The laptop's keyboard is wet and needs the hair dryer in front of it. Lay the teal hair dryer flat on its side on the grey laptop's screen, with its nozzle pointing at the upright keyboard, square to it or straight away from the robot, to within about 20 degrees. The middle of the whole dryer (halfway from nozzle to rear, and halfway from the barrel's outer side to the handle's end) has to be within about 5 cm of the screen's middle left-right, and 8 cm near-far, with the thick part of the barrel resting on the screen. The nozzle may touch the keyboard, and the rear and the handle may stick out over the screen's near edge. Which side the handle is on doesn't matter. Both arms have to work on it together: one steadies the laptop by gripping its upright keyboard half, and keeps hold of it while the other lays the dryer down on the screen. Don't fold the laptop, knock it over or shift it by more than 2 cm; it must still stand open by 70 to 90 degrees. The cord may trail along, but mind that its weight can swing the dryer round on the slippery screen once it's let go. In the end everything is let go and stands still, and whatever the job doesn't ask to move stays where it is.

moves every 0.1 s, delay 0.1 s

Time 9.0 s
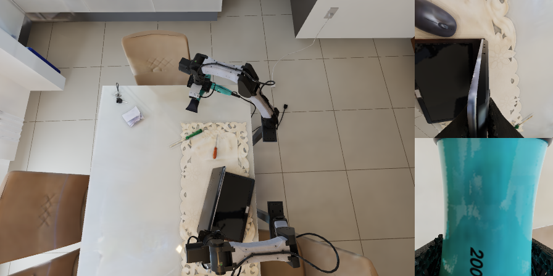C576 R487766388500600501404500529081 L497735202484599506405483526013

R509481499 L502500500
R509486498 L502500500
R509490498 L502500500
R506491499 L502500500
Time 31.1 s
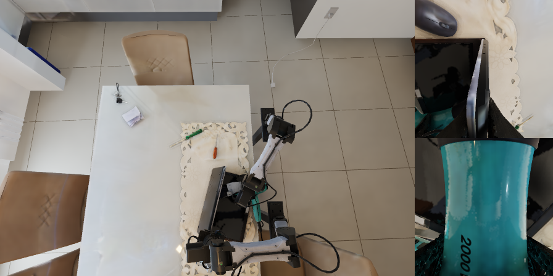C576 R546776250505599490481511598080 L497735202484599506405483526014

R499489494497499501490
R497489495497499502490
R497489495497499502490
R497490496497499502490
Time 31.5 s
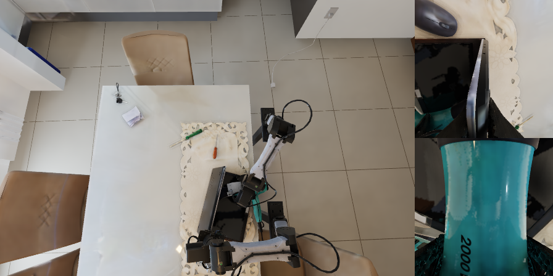C576 R546775249505599489482512598080 L497735202484599506405483526014

R497492496
R498496497
R498498497
R498499497
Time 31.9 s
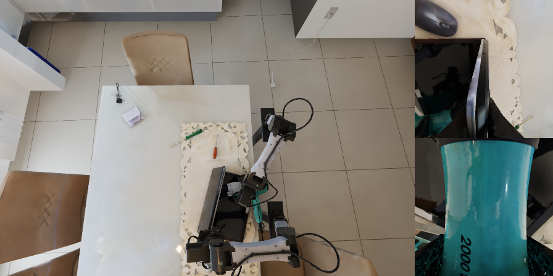C576 R546773249504599487482513597080 L497735202484599506405483526014

R498499497
R498499498
hold
hold
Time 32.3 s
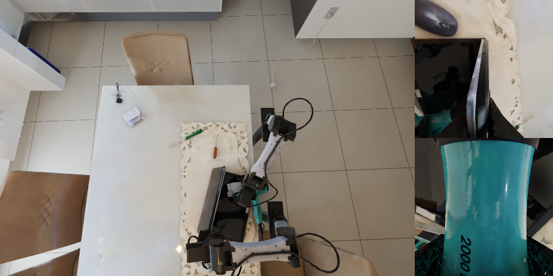C576 R545773248504599486481514597080 L497735202484599506405483526014

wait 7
R500502501
R499503501501501500490
R497505502502502500490
R495506503502503500490
R495506503502503500490
R495509504504502500490
R494512505505503500490
R494513506506503500490
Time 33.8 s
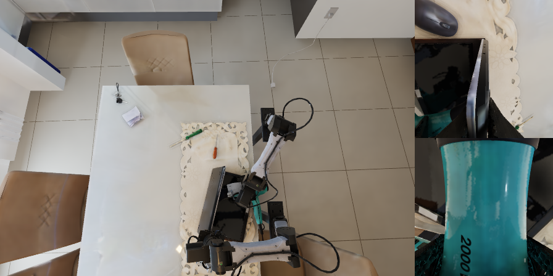C576 R545772247503599485481515597080 L498735202484599506405484525014

R494517508508502500490
R495519509509502499490
R497520510509502499490
R499519512509502498490
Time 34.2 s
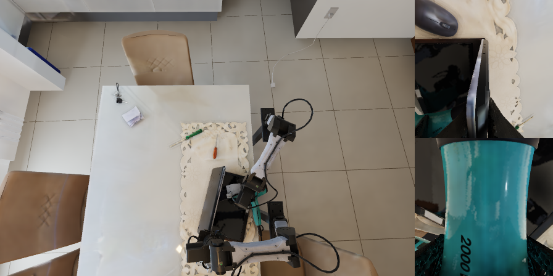C576 R543772246502599485481515597080 L498735202484599506405484525014

R499517513508502498490
R499517512508502498490
R499517512508502498490
R500515511507502498490
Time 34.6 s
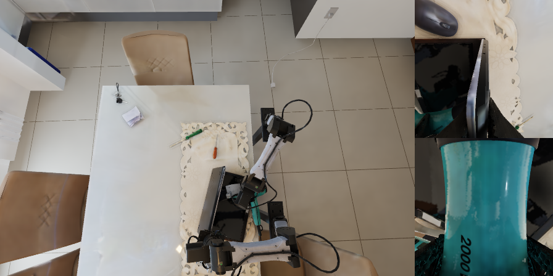C576 R543774247502599487481513597080 L498735202485599506405484525014

R500509509506502499490
R501504507504501500490
R500503507504502500490
R501504506503502500490
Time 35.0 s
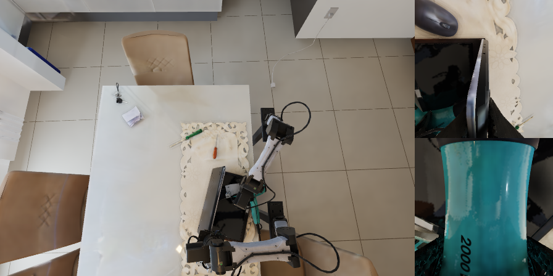C576 R543775247503599489481511598080 L498735202485599506405484525014

R501504506503501500490
R500504505503501500490
R500504505
R500503505
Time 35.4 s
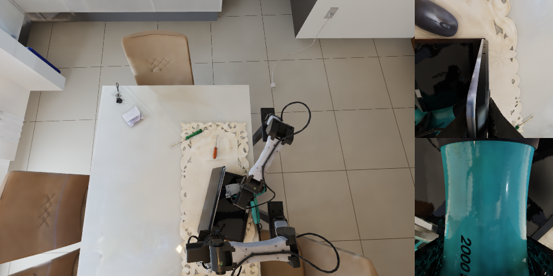C576 R543775247504599490481511598080 L498735202485599506405484525014

R499503504
R499502504
R498502503
R498502503
R498502503
R498502503
R498502502
R498501502
R498501502
R498501502
R498501502
R498501502
R498501502500501501490
R498500502498501501490
R498499502497501500490
R498498501495501500490
R498497501493502500490
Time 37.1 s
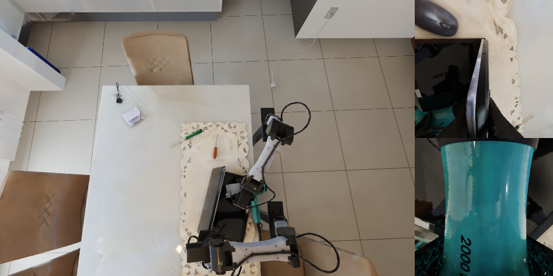C576 R544776248504599491482510598080 L498735202485599506405484525014

R498497500492502500490
R498496498491503500490
R498497497492503499490
R498497496492502499490
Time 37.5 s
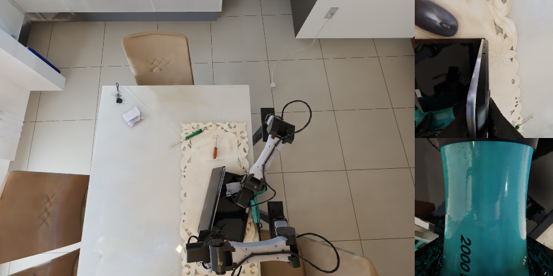C576 R544776249503599489483512598080 L498735202485599506405484525014

R498497495493502499490
R498497496493502499490
R498497496493502499490
R498497496493502499490
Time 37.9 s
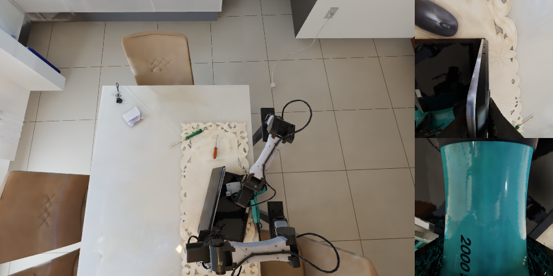C576 R544775249503599487484513598080 L498735202485599506405484525014

R499497495494501499490
R500497494495499499490
R500497494496499499490
R500497494496499499490
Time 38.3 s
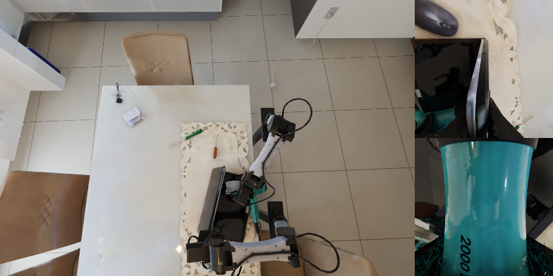C576 R544776250504599486486515598080 L498735202485599506405484525014

R500497494496498500490
R501497494497498500490
R500497494497498500490
R500497494498498500490
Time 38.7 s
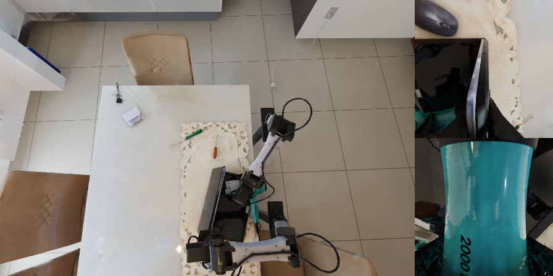C576 R544776250504599485487516598080 L498735202485599506405484525014

R500497494498498500490
R501497495
R501497497
R501498501499499500490
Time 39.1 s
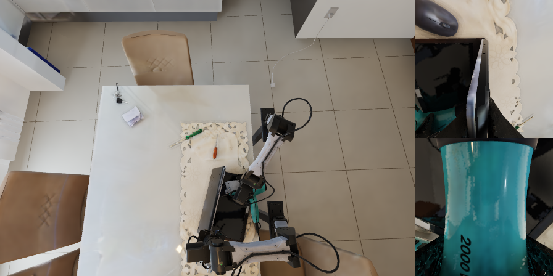C576 R544776250504599485487516598080 L498735202485599506405484525014

R501499504500499501490
R501499504
R501499507501499501490
R501500510502499500490
